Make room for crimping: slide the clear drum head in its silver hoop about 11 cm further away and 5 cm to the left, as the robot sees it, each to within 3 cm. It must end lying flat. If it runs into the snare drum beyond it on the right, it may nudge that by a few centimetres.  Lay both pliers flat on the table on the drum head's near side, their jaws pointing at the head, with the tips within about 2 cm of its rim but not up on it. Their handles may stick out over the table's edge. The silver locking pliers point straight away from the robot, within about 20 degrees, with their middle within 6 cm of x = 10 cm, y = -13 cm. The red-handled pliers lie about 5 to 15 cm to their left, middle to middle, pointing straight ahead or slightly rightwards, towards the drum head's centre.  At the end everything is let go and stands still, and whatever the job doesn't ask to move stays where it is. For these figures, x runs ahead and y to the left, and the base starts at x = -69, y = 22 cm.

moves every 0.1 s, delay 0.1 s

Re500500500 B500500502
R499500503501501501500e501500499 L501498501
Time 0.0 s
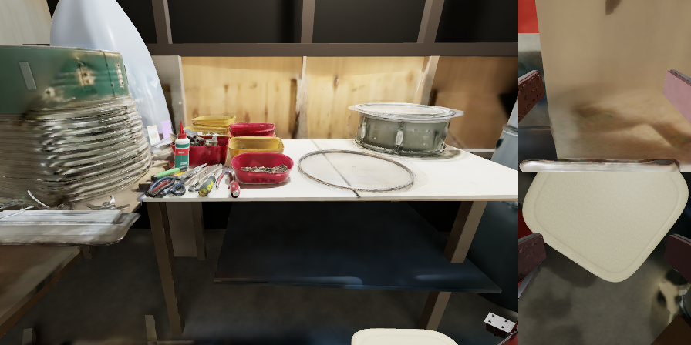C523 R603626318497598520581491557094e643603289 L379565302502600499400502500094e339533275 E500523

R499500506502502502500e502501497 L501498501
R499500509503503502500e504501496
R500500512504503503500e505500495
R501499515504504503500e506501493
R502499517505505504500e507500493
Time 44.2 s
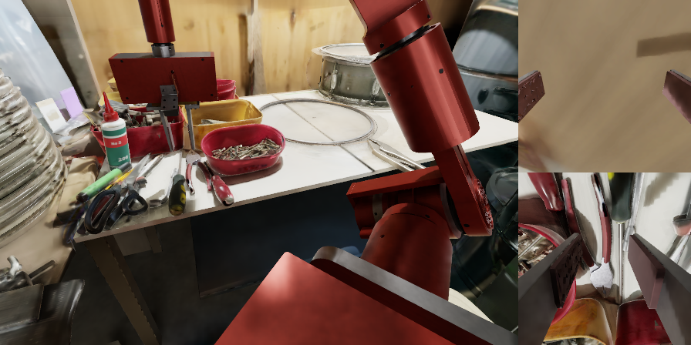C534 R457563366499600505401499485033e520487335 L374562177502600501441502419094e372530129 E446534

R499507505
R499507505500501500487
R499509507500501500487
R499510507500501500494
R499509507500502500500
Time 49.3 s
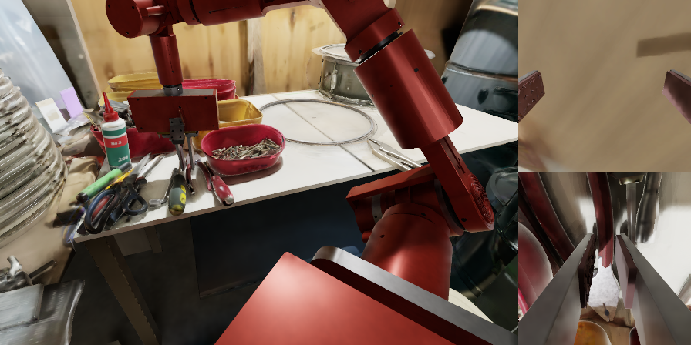C534 R455580374499600505400499490015e517492343 L374562177502600501441502419094e372530129 E446534

R500503500
R500503500
R500502500
R500502500
hold
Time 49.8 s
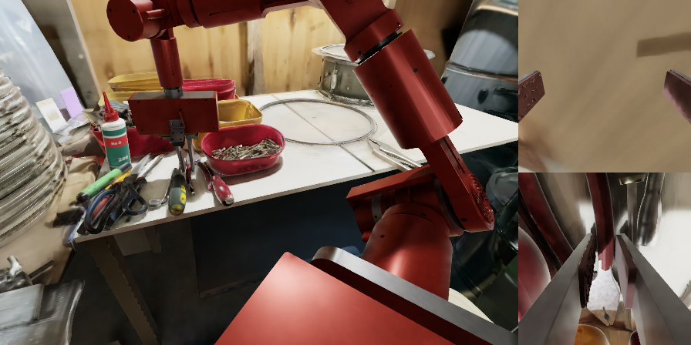C534 R455581374499600505400499490015e517492343 L374562177502600501441502419094e372530129 E446534

hold
hold
hold
R500500500500500500485
R500500500500500500485
R500500500500500500490
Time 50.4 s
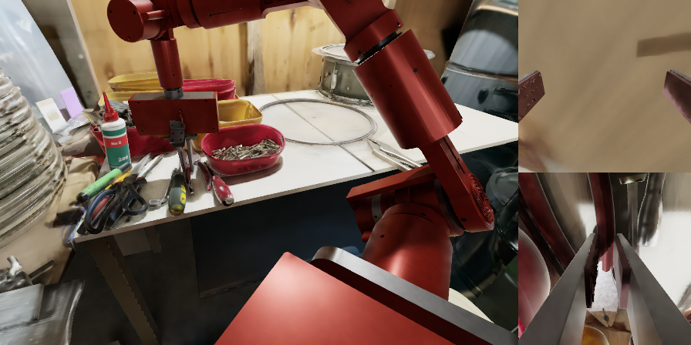C534 R455581374499600505400499490011e517492344 L374562177502600501441502419094e372530129 E446534

R500501500500500500490
R500500500500500500490
hold
R500500500500501500490
R499499500500502500490
hold
R500499500500502500490
R499499499
R499499499
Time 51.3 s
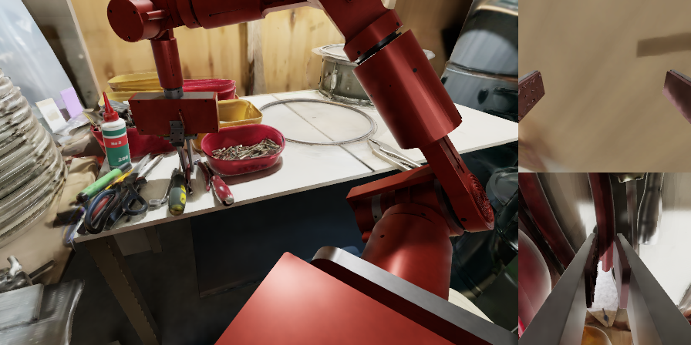C534 R455581374499600505400499493011e516492343 L374562177502600501441502419094e372530129 E446534

R499498500500502500490
R499493499
R499489498
R497487498
R497486497
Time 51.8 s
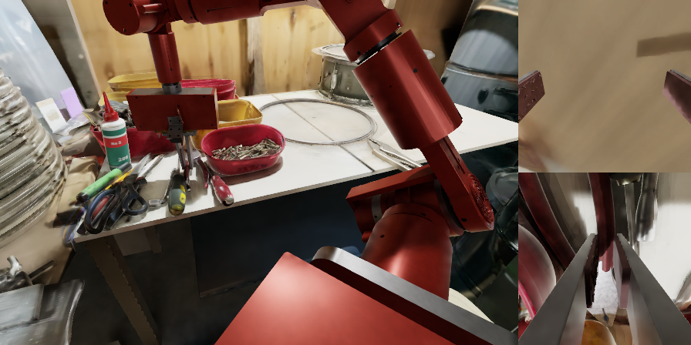C534 R454577373499600505400500495010e516492343 L374562177502600501441502419094e372530129 E446534

R497486496
R498492498
R497492497
R497489494
R496488493
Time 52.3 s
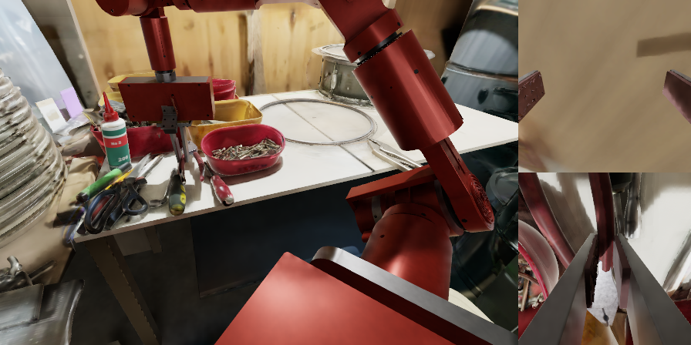C534 R453572371499600505400500495010e515492341 L374562177502600501441502419094e372530129 E446534

R496487494
R496487494
R497491495
R498491495
R500489493
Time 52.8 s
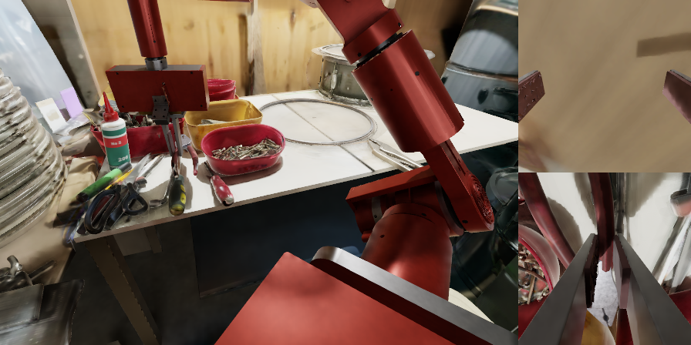C534 R451566368499600505400500494010e514491339 L374562177502600501441502419094e372530129 E446534

R500487492e503499500
R500488493e503499501
R500493497
R500498499
hold
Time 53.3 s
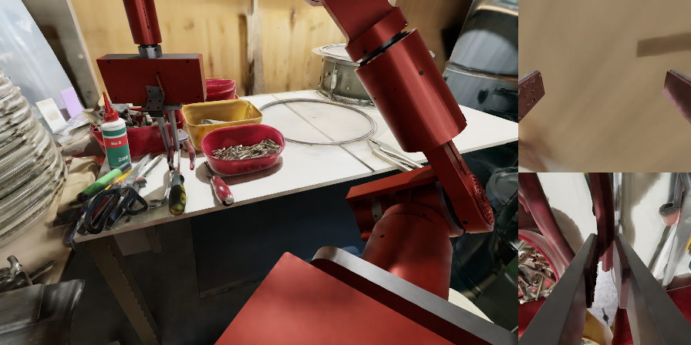C534 R452562365499600505400500494010e516490338 L374562177502600501441502419094e372530129 E446534

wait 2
R504497504e504498499
R517491513503500500490e514492498
R535485524507500499490e528485495
R553478533509501498490e541480492
R570476537509502498490e553479489
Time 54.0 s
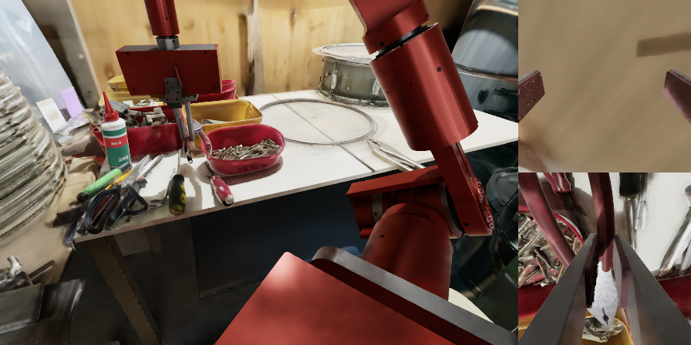C534 R465557374501599513400502494010e527486336 L374562177502600501441502419094e372530129 E446534

R585478536508503498490e564480486
R597484531506504498490e571484483
R605493523504504499490e576491481
R606506512500504500490e578499479
R601519500497503501490e576507480
